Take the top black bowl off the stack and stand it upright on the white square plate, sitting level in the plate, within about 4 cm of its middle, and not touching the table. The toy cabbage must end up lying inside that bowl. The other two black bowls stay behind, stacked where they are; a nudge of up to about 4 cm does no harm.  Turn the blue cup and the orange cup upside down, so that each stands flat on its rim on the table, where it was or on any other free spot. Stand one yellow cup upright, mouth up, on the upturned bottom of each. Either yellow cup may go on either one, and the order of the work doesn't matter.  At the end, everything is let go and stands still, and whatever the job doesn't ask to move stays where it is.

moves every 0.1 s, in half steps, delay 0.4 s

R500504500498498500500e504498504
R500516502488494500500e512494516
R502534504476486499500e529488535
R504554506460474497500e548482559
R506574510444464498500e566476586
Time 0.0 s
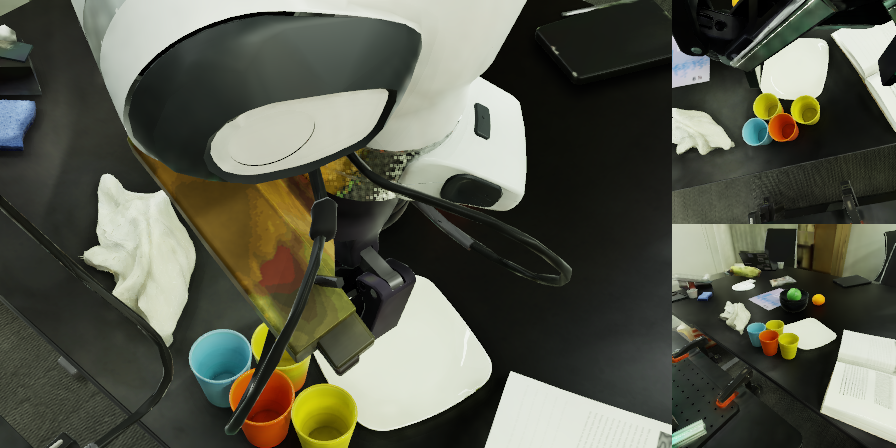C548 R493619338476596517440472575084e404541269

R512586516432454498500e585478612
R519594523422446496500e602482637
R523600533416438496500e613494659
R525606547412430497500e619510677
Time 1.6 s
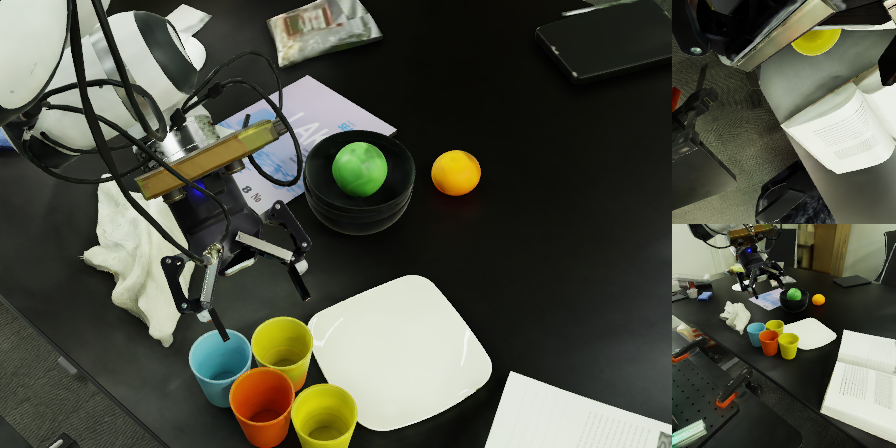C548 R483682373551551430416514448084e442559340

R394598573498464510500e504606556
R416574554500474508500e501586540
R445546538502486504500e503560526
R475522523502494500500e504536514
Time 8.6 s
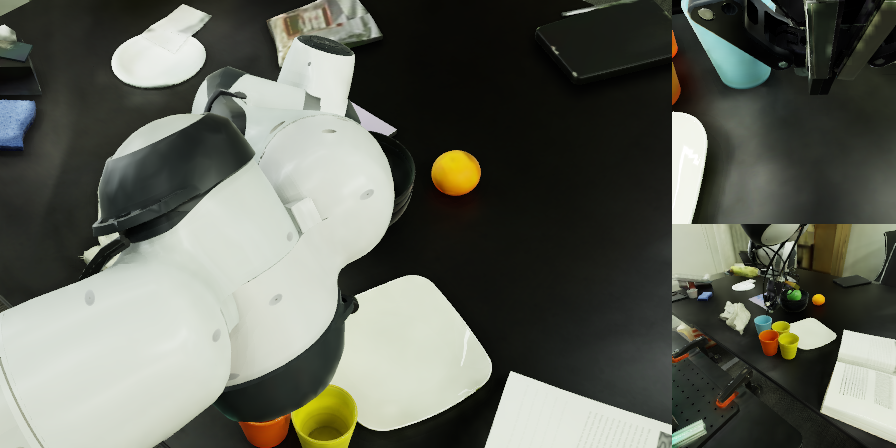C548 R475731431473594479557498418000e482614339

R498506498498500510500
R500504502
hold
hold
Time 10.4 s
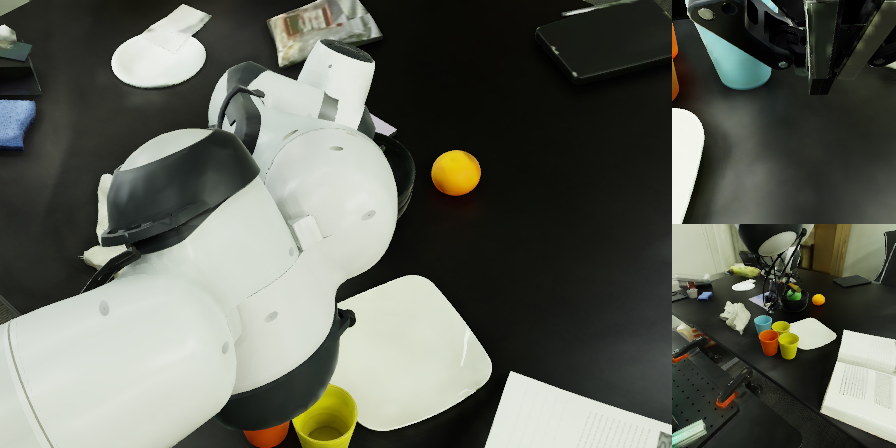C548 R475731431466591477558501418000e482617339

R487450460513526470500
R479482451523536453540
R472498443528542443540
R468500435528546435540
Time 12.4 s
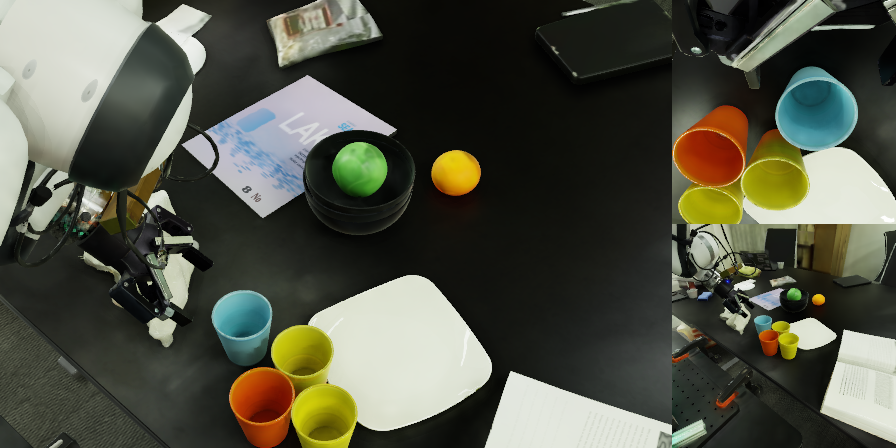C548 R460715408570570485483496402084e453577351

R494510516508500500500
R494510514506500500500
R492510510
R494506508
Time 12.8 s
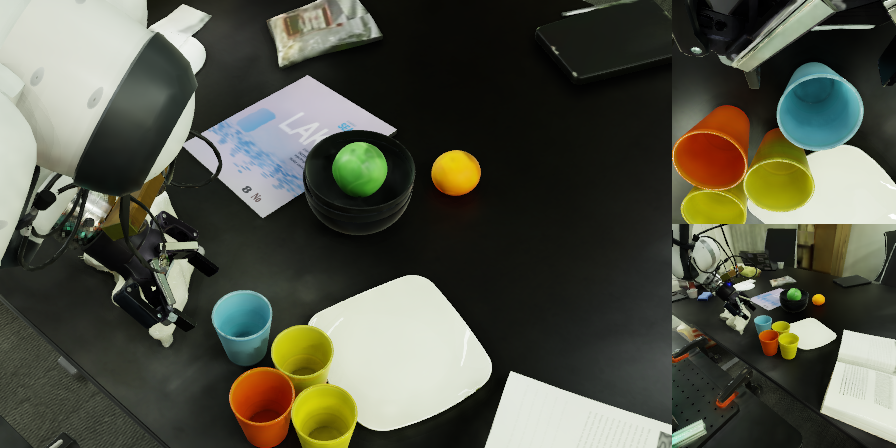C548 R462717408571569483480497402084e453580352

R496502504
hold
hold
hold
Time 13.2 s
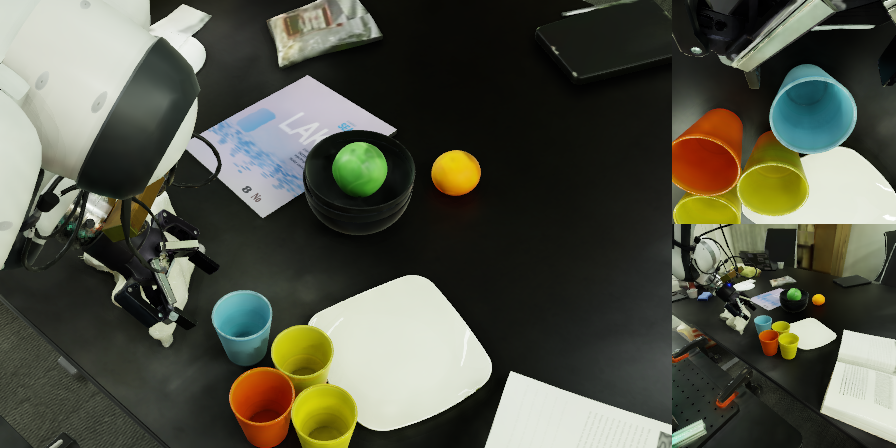C548 R462718409571569485480499402084e454581353

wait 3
R500502496
R500506492
R516522490
R530536487
R548552483
R558566482
R554566486
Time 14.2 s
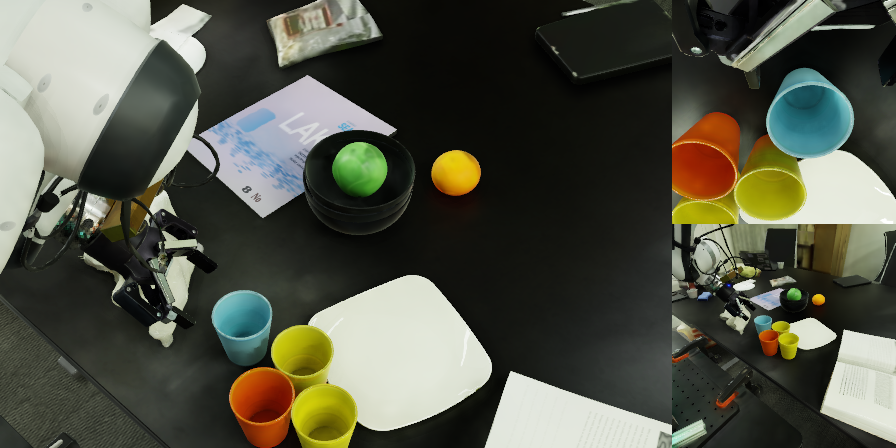C548 R461719410571569485480500402084e454582353

R548562491502502506500
R530548495502502506500
R518534499502500506500
R506522502502500506500
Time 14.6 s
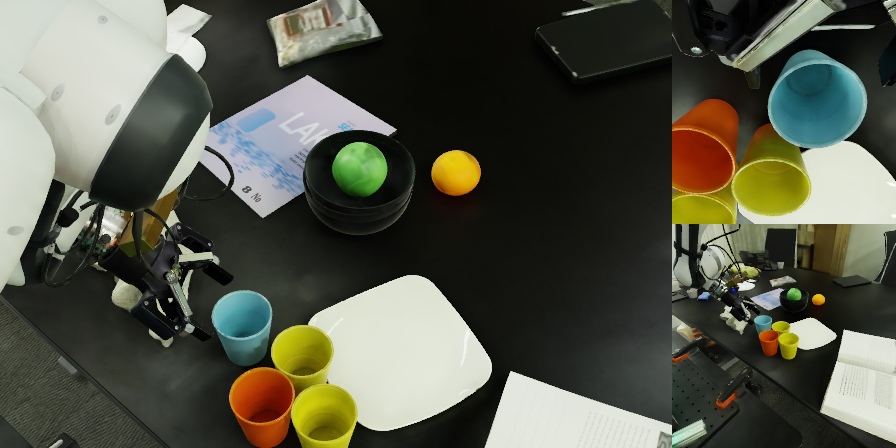C548 R467723408573567485481500402084e456584353

R502514504
R502512504
R502512502
R502512502
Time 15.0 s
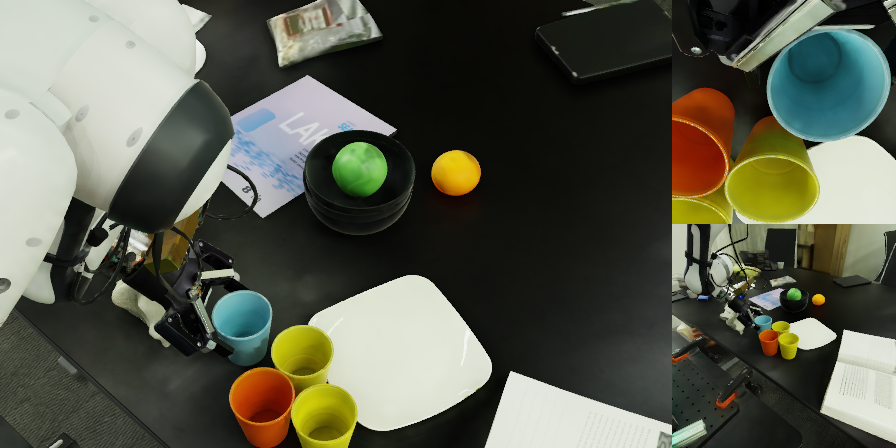C548 R472729406572568485480499402084e459588353

R502510500
R502506500500500502460
R502504500500500502460
R500502500500500500460
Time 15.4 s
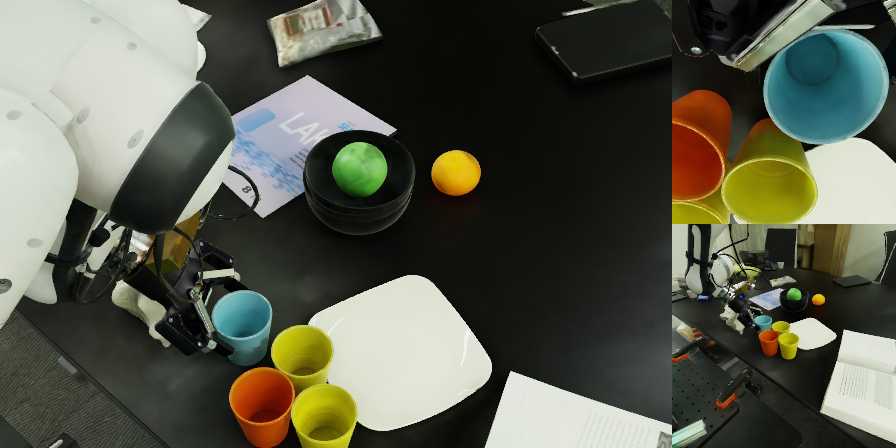C548 R472730407571569485480500402084e459588354

R500500500500500500460
R500482500500500502460
R500464502500500504460
R500446508502500516490
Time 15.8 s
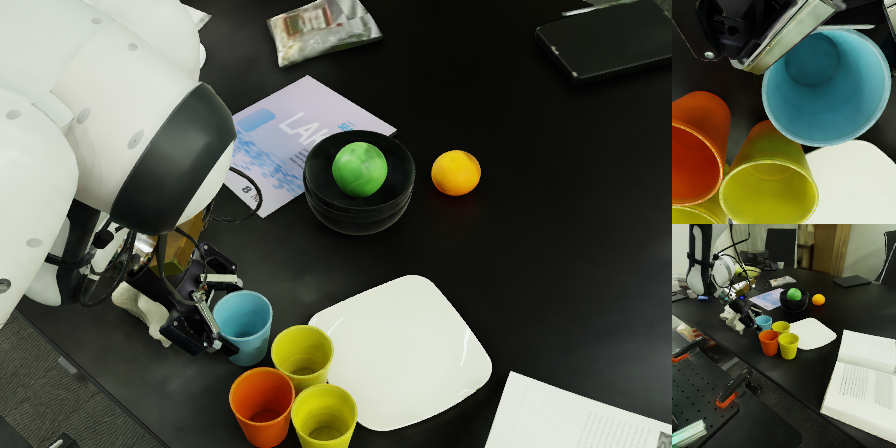C548 R473730407571569485480500402074e459588353

R502430512505502526490
R504436516507504544490
R506448516508504556490
R506462516510504564490
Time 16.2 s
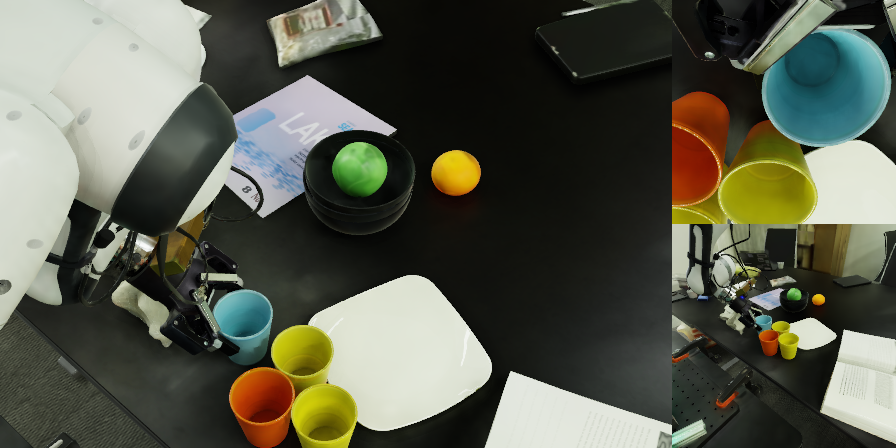C548 R473730408570570486479501402074e460587352

R504474516512504570490
R499482520514504572490
R493486526514504572490
R487492534516504572490
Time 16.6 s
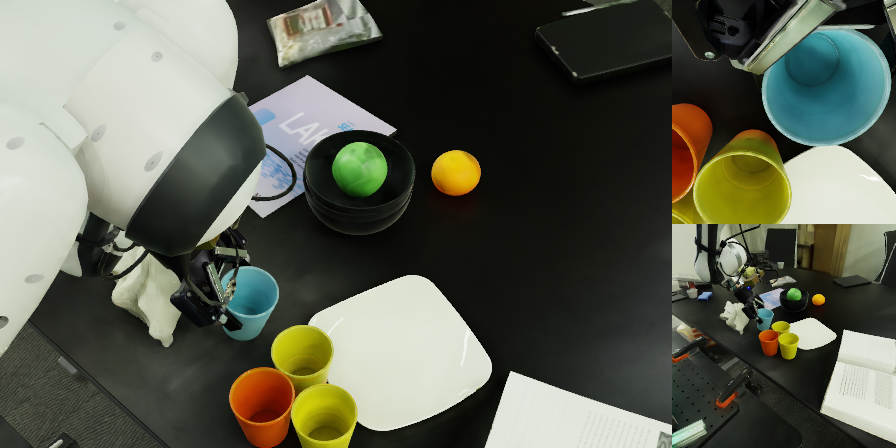C548 R474725413552585489476502403074e466583344

R483498542518504574490
R481504549520504575490
R481504553522504577490
R482506557524504579490
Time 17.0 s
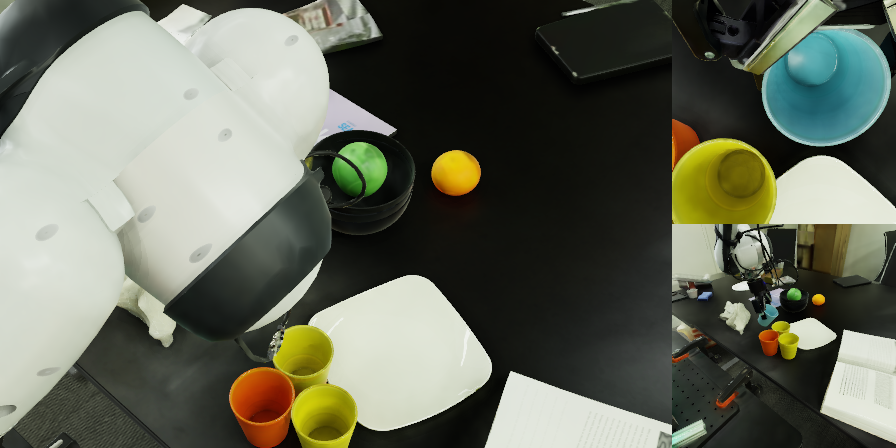C548 R477722416520598496472501404074e478583330

R480506559526504579490
R477528553524502573490
R475546547522500567490
R471548537515498552490
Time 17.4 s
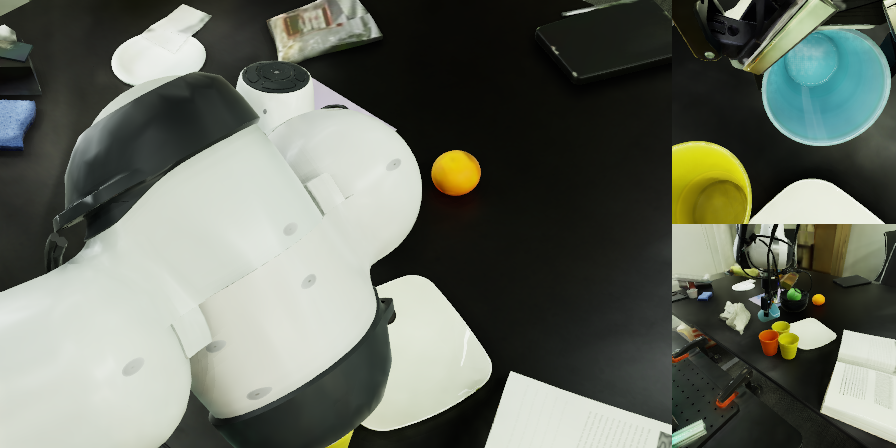C548 R478722422482598506467500406074e489596318

R469540531511496538490
R469518523507494526490e496550514
R470498515502492516490e494518516
R474484509500490510490
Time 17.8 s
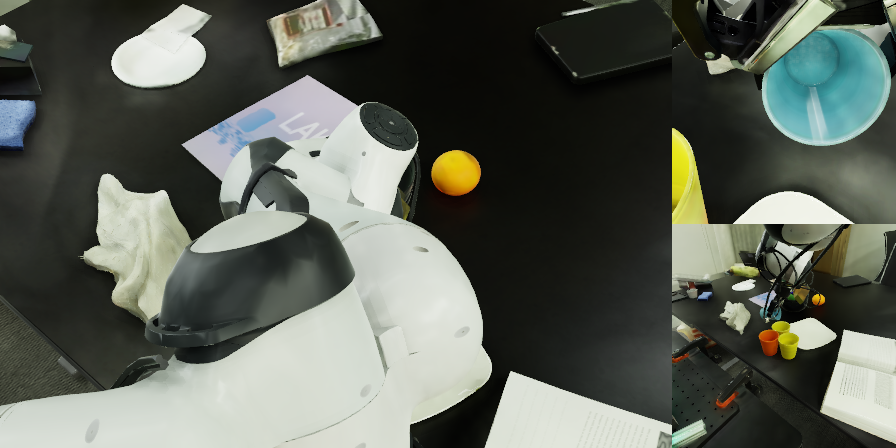C548 R479728427455587519463501407074e495613312

R478482505498490506490
R476482503498490506490
R476486499498490506490
R480490497496490504490
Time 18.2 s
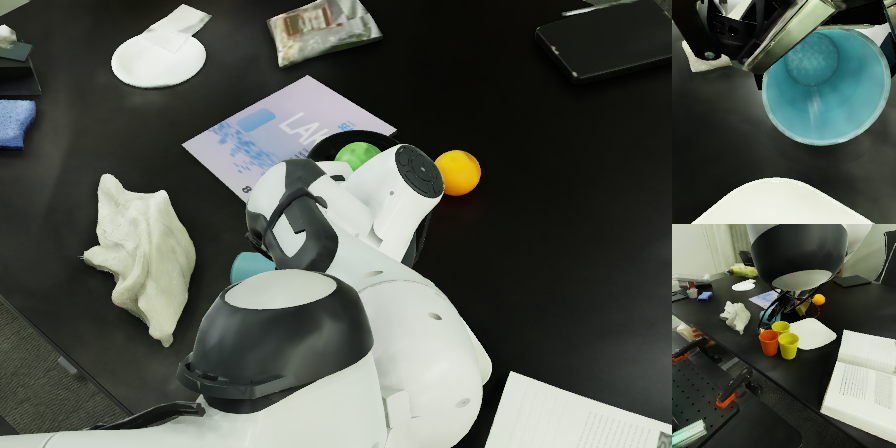C548 R478732429448582523461501408074e495623311

R488492496496494502490
R496496496
R502498496
R506498494
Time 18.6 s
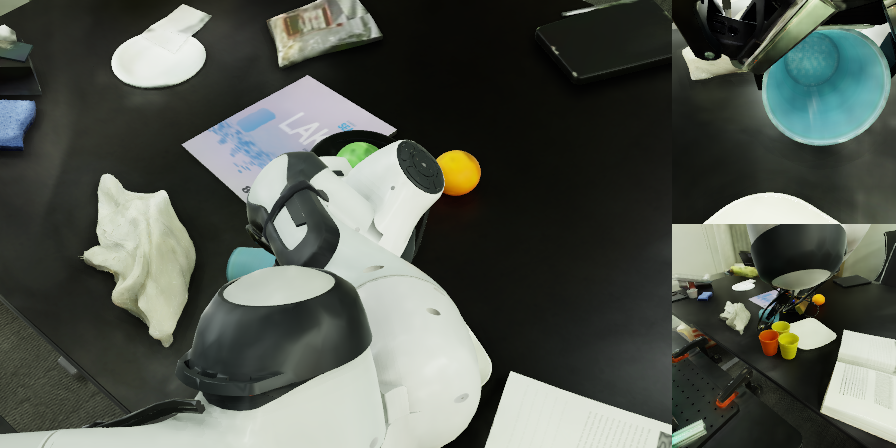C548 R476731430446581522463501407074e495623312

R506500494
R504500494
R502502496
R500502496
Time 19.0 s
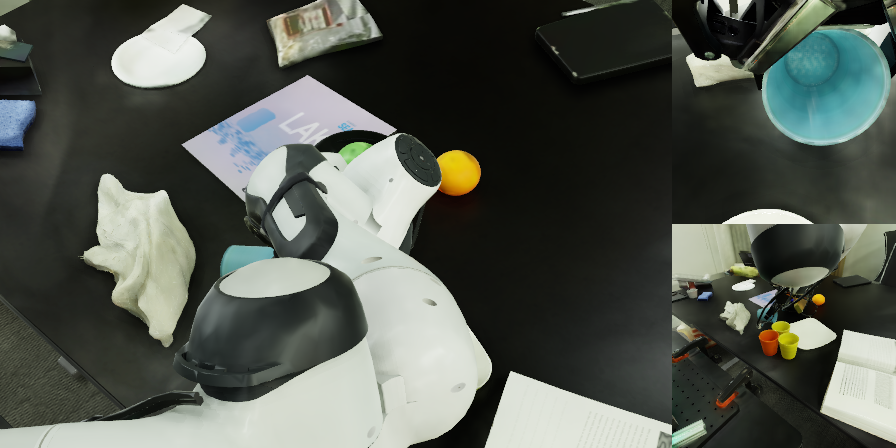C548 R475730431445581520465500406074e495622313

R498502496
R498502496
R498502496
hold
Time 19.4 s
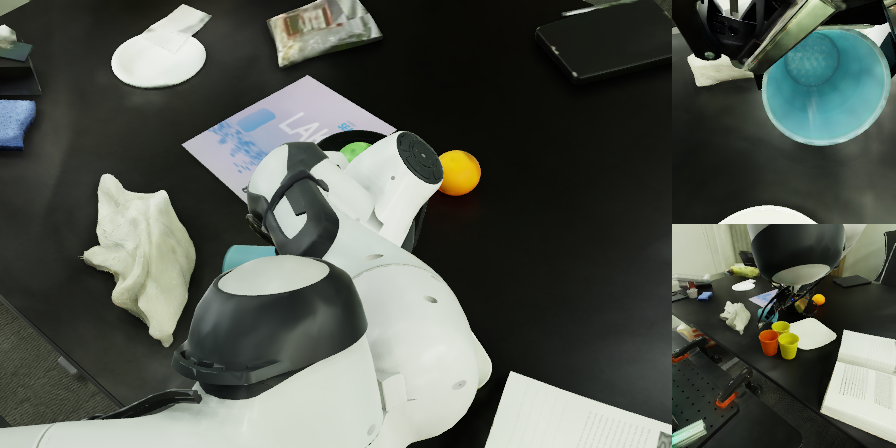C548 R476730430445581520465499406074e495622313

hold
hold
hold
hold
hold
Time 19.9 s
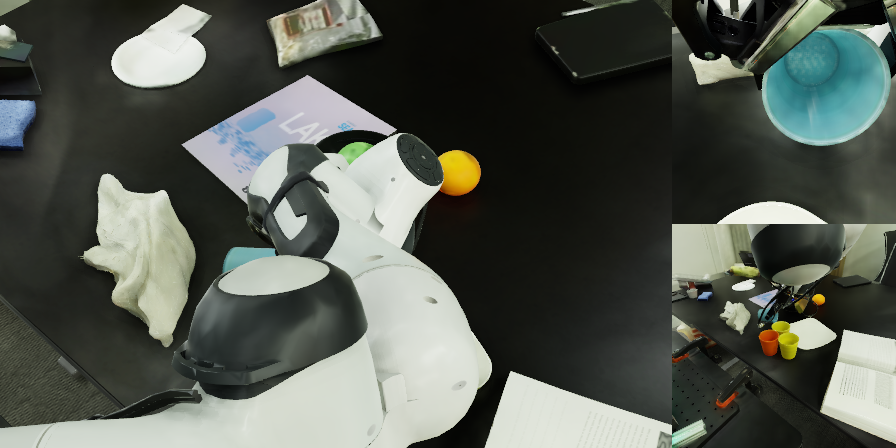C548 R475730430445581520465499406074e495622313

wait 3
R502504502502500498490
R502508502
R502520502
R502530504e494502516
R502530506e495500520
R500526510
R500516512
R502506514
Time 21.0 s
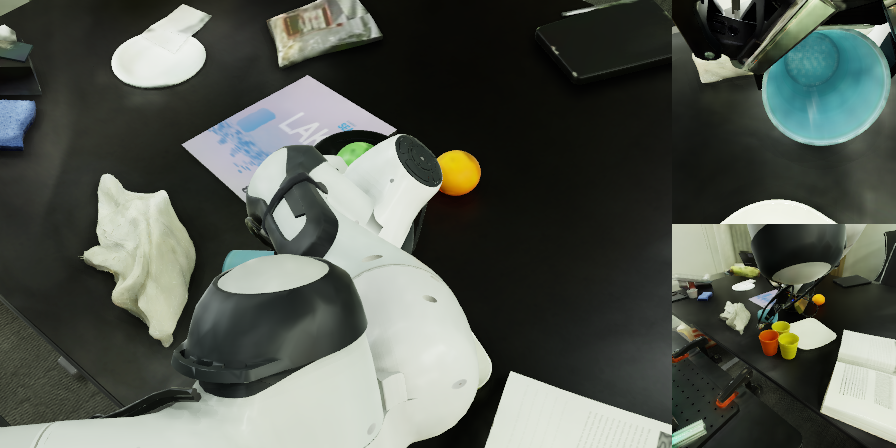C548 R475731429445581519465499406074e495622313

R504504514
R506504512
R504504512502498496514
R502504512502498496511
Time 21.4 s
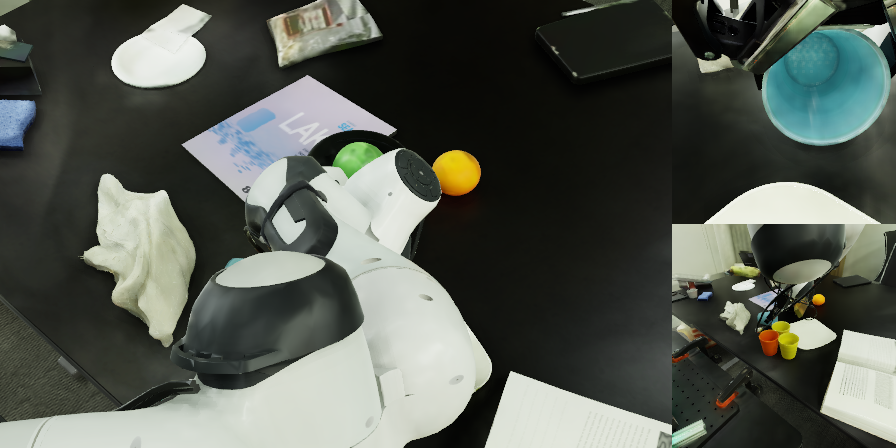C548 R475734428445581520464499407074e494622314

R502504510500500498511
R502502506500500500505
R502494500
R502484498e500478502
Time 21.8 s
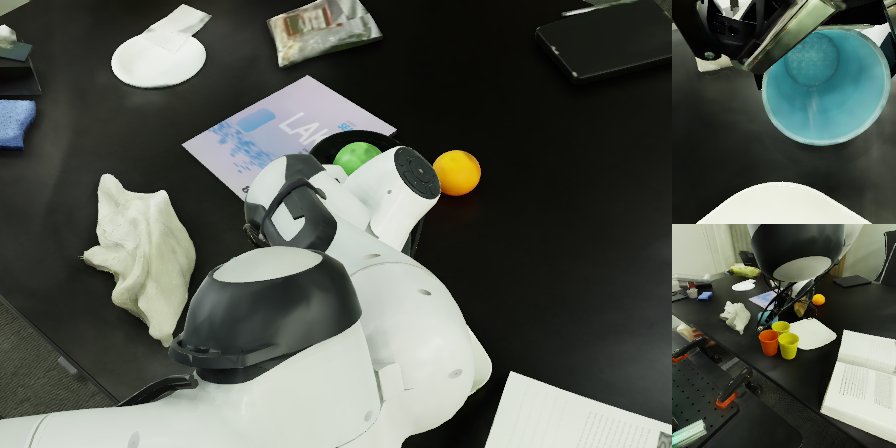C548 R475734429446582520465500406076e494621315

R500476496498500494500e498462504
R500470496496500488500
R494476494489498474500
R490484490483500462500
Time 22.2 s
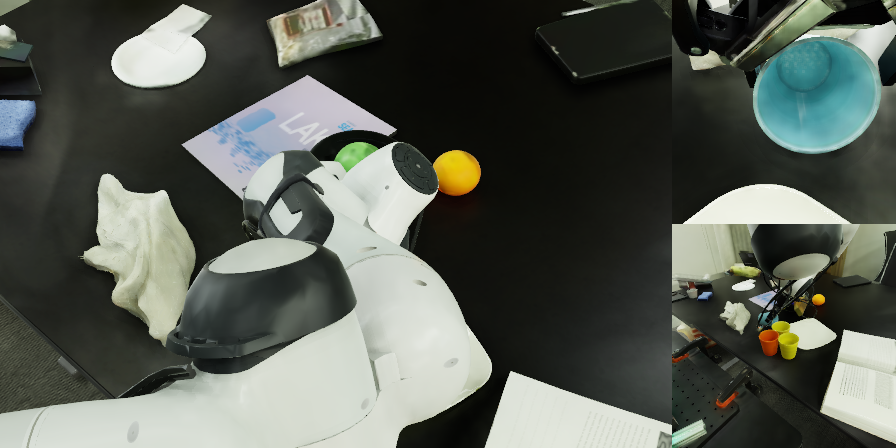C548 R476734430446582520465500406084e494621316

R488492486477502451500
R488496486474502443500
R490496484474504439500
R493494482474504437500
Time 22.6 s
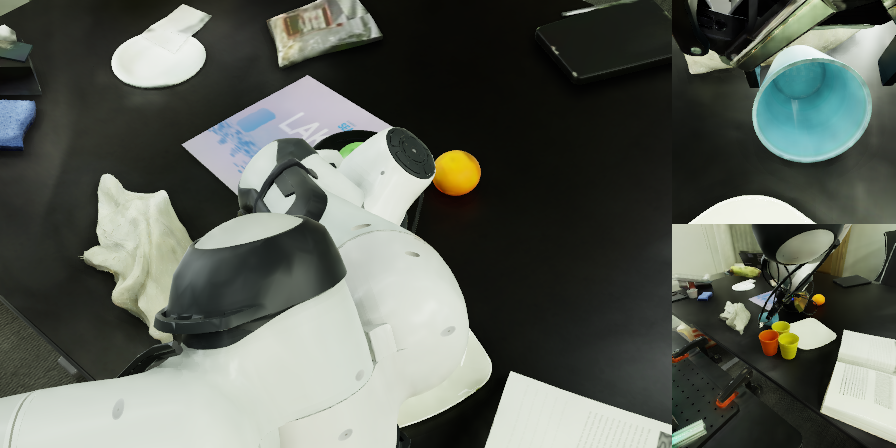C548 R477731432451585520466502406084e493615319

R495494480474504435500
R497494480476504437500
R497496480478506437500
R495498478476506437500
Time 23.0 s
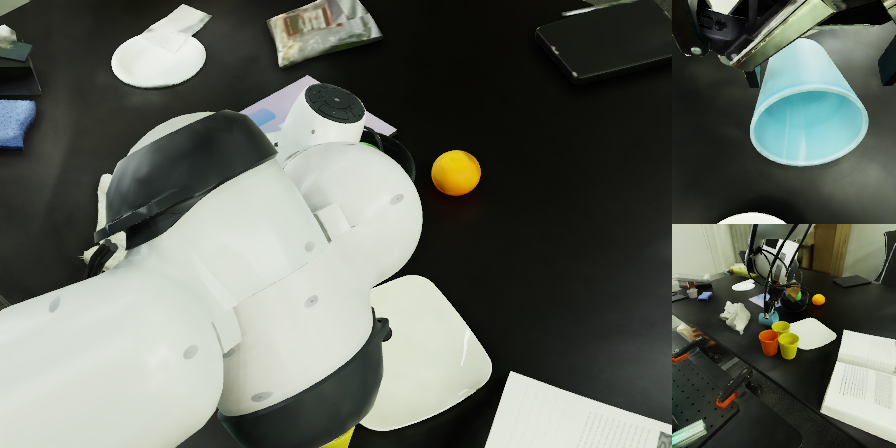C548 R475731433475596509467501406084e486603330

R497502472474506437500
R497504474474506437500
R501506478476506435500
R504510484476506435500
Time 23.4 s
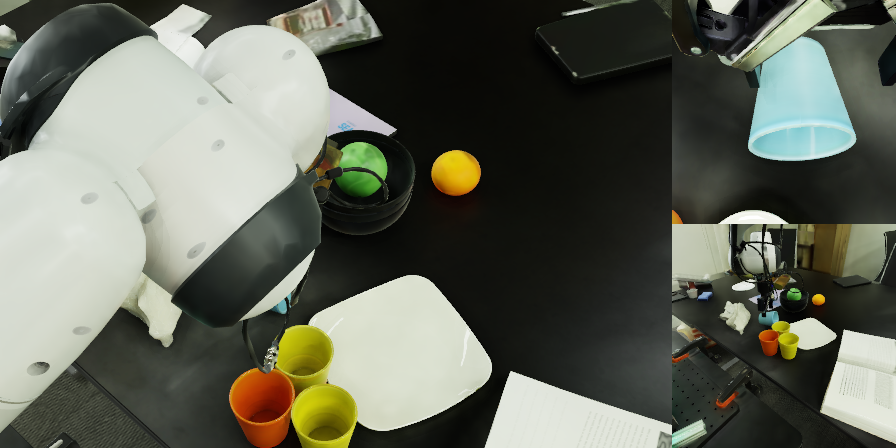C548 R474730434505600499467501406084e473592343

R504520486478504437500
R504532488478504439500
R504550490485504450500
R506566490487504460500
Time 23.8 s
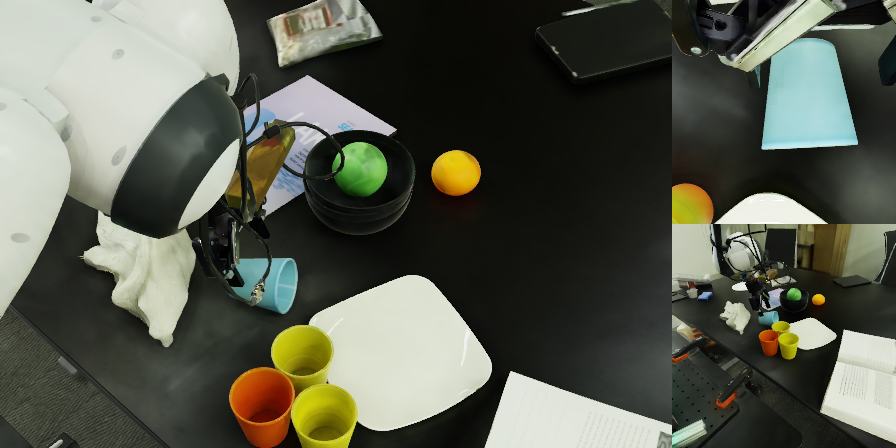C548 R473728432535593487467500406084e458588353

R510576488493504474500
R514576486496506484500
R514566486498506490500
R512554484498506492500
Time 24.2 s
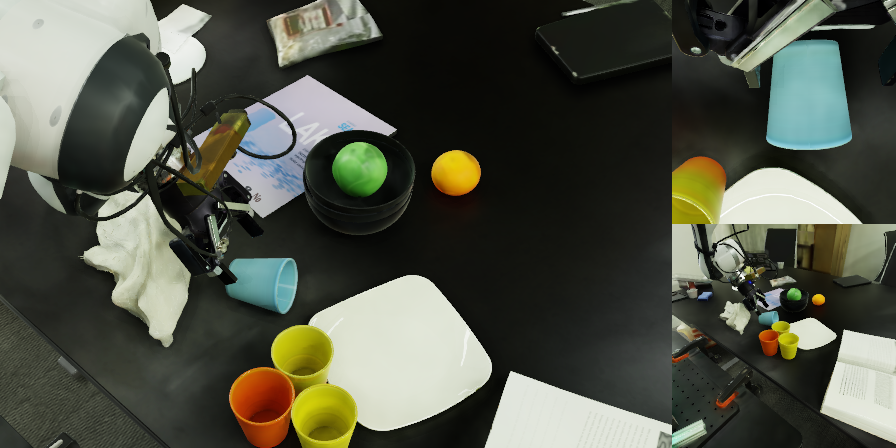C548 R472727432559578479467499405084e446591362

R508544484498504494500
R504538484498504494500
R501534482498504494500
R501534480498504494500
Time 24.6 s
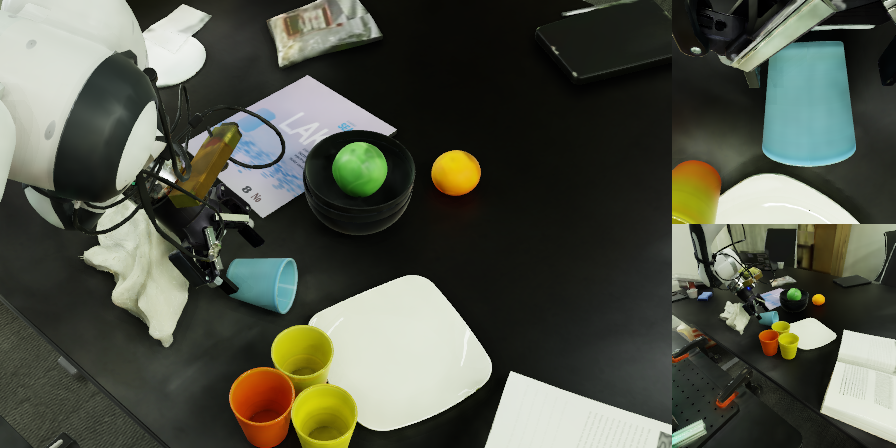C548 R473733433564574477467500406084e442598365

R499534480498504494500
R495534482
R494526488
R496514496
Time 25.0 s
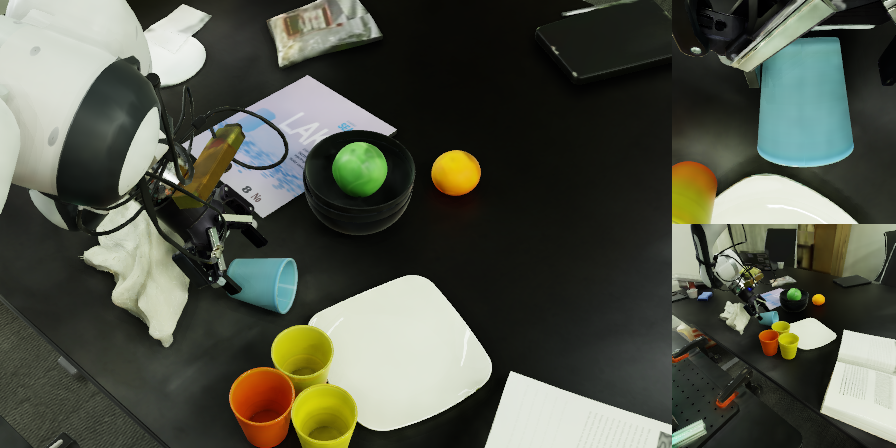C548 R474734433564573477466500406084e442600366

hold
R502494502
R504492500
R502494498
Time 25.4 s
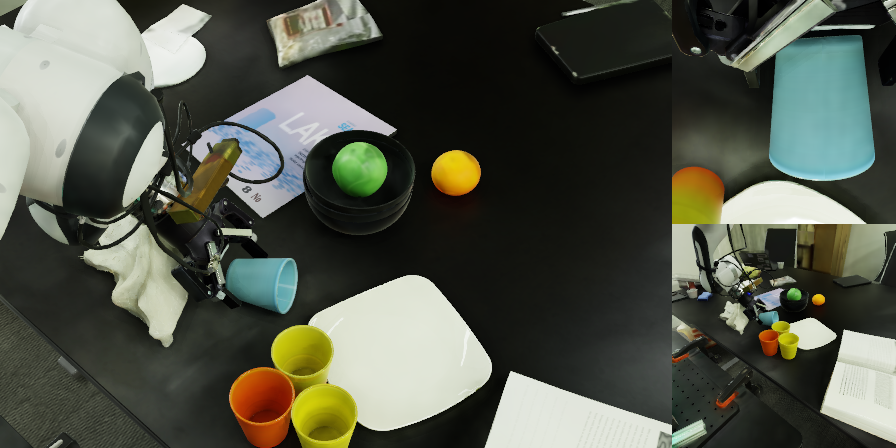C548 R473738431566571476466500406084e443603367

R500496496
R498496496
R498496496
R498496496
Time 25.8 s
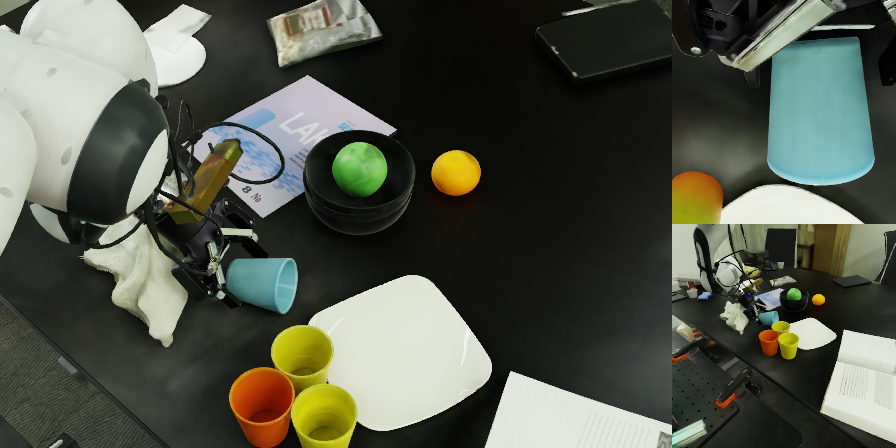C548 R473738431565572475464500407084e443604367

R498496496
R500496496
R500496498
R500494498
R500494500
R502496500
hold
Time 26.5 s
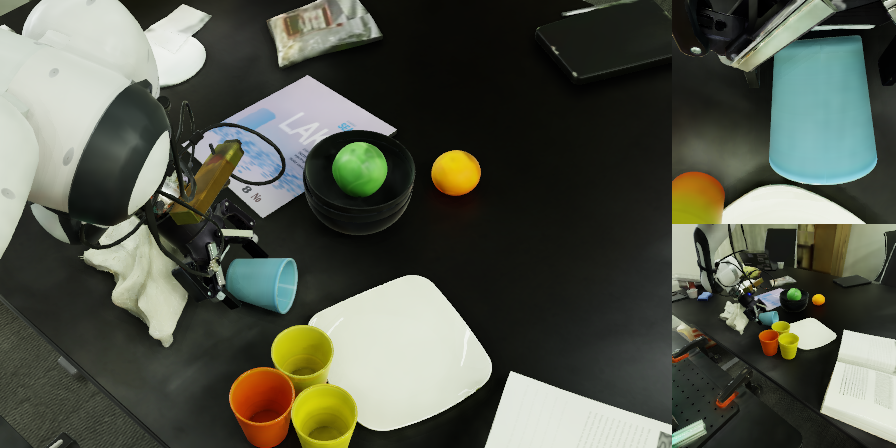C548 R473738431565572475464500407084e444603366

hold
hold
hold
R502502500500500500460
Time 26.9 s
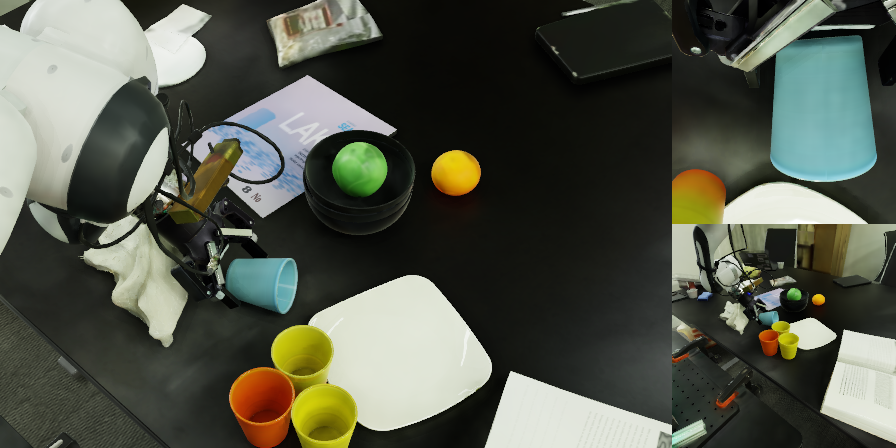C548 R473738431565572475465500406084e443603366

R502502502500500500460
R500502502500500500460
R500502502500500500460
R500482502500500502460
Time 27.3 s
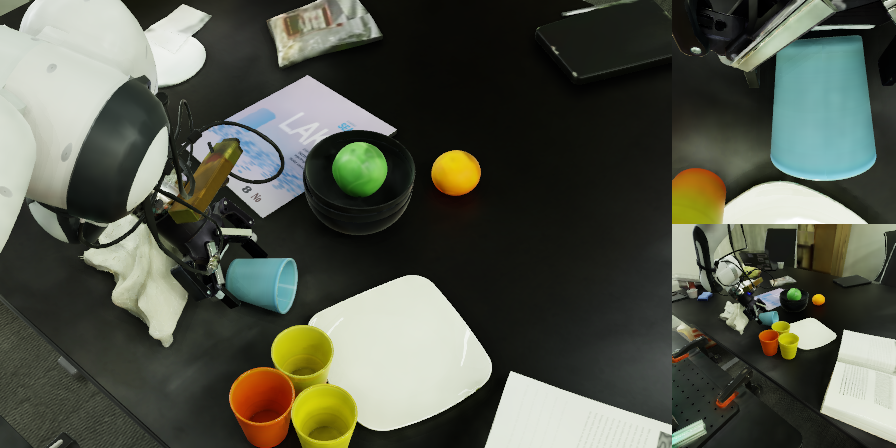C548 R473737431565572475465500406083e443603366

R498464502502500504460
R496430502506498516460
R494404498509498528490
R490410492513498550490
